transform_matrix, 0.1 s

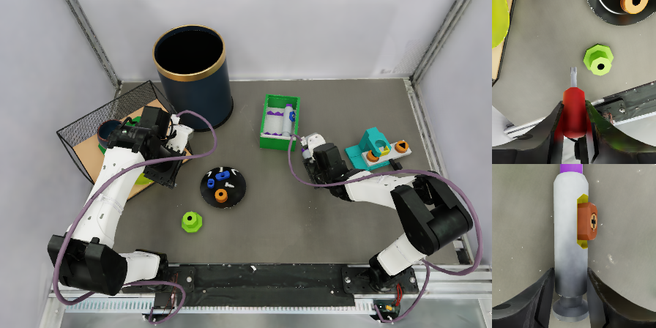R 329 -173 22, 68 13 -73, 39 -90 20, 35. L 222 265 188, 25 -10 -96, -41 -91 -1, 22. Camera -157 31 965, 48 3 -87, 1 -100 -3
right matrix: 0.628 0.386 0.675 0.329 0.417 -0.900 0.127 -0.173 0.657 0.202 -0.726 0.022; gripper: 0.035
left matrix: 0.877 -0.414 0.246 0.222 -0.401 -0.910 -0.104 0.265 0.267 -0.008 -0.964 0.188; gripper: 0.022

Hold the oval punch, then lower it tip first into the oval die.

right matrix: 0.623 0.388 0.679 0.332 0.418 -0.899 0.130 -0.170 0.661 0.203 -0.723 0.024; gripper: 0.034
left matrix: 0.876 -0.414 0.246 0.222 -0.401 -0.910 -0.104 0.265 0.267 -0.007 -0.964 0.188; gripper: 0.000
